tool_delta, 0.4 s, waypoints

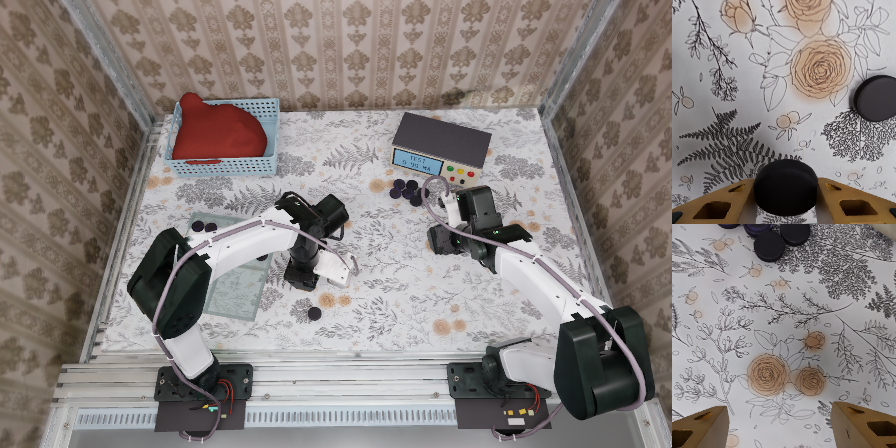R 219 854 454, -15 83 54, 96 0 26, 50. L -93 883 369, -1 100 -2, -26 -2 -97, 28. Camera 944, -3 87 49, 100 4 0

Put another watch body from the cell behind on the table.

R500500500500500500501 L515499555501499491490
